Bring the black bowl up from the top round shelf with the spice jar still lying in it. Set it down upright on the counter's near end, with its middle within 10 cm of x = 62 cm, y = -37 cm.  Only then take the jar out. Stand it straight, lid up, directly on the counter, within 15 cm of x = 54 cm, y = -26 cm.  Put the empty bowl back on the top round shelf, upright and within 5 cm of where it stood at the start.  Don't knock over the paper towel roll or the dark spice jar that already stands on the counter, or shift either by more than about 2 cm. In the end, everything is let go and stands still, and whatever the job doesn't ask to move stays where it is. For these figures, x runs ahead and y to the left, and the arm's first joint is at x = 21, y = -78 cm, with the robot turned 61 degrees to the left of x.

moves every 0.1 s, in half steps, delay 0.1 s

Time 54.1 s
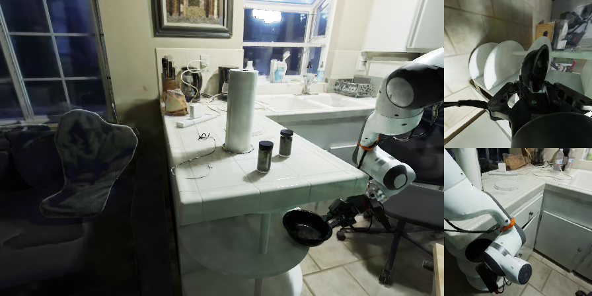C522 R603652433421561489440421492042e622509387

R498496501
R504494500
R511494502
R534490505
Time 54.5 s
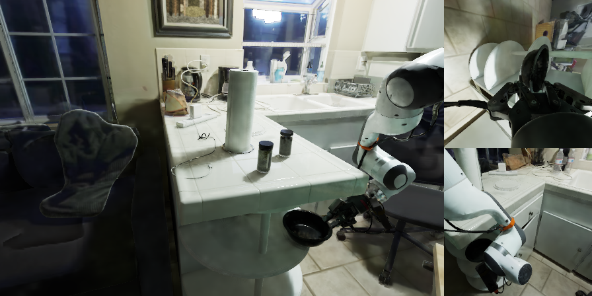C522 R603652433421561489440421493042e623509387

R551484507
R583474510
R607466512
R612460514
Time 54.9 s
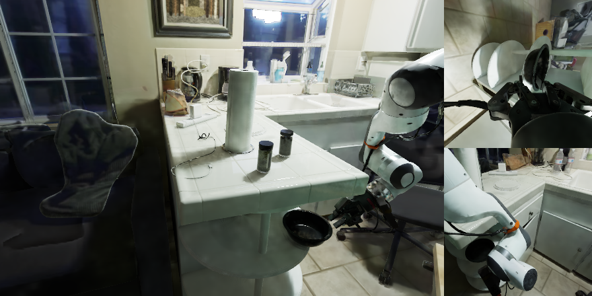C522 R611651434421561490440421494042e626509388

R607458514503494503500
R578464510503494503500
R551472505503492501500
R522480501503492501500
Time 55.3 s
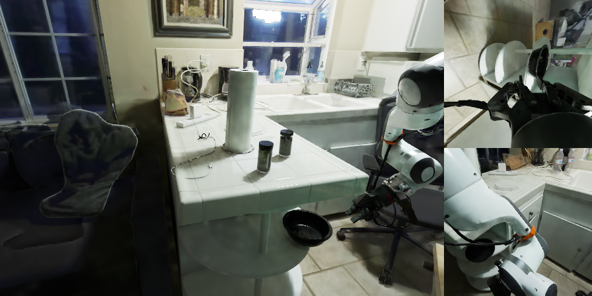C522 R628646437421560491440420495042e633509390

R503488497503490501500
R496490495503492501500
R496492495503492501500
R496492495503492501500
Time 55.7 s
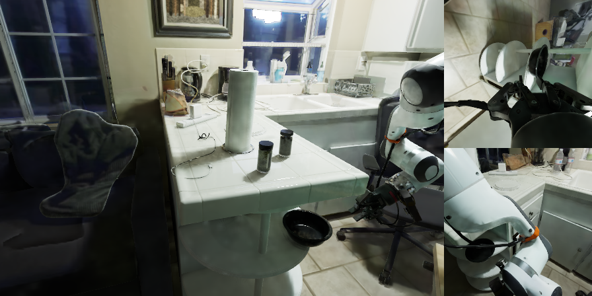C522 R629645437421560491440420495042e635508390

R496492495503492501500
R496492495502494499500
R497494497
R497494499
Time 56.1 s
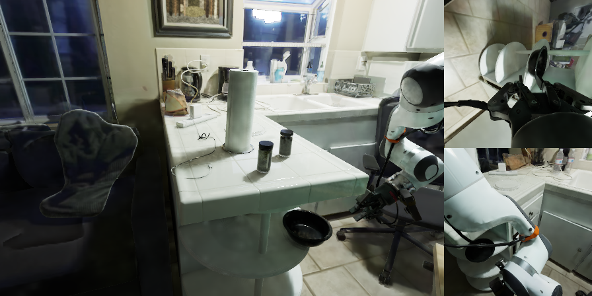C522 R629645437421560489440420492042e635508390

hold
hold
hold
R501502497
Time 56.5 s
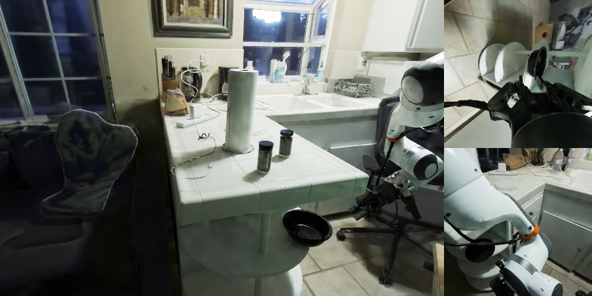C522 R629644437421560489441420492042e635508390

R501502497
R501502497
hold
hold
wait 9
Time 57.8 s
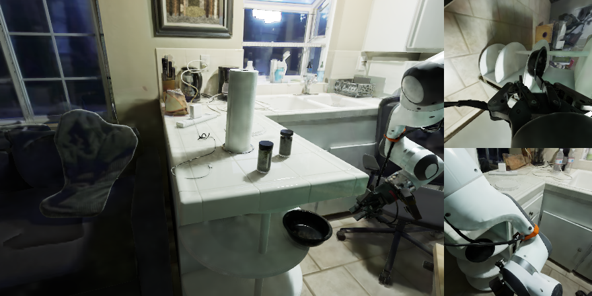C522 R629644436421560489440420492042e635507390

hold
hold
hold
hold
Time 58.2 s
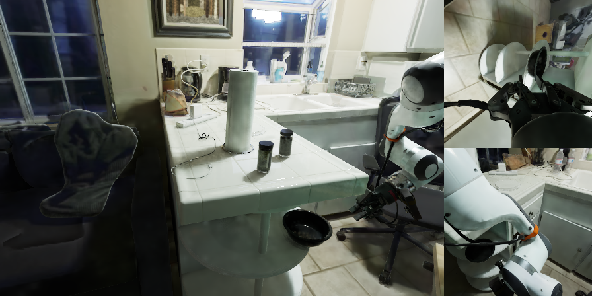C522 R629644436421560489440420492042e635507390

done
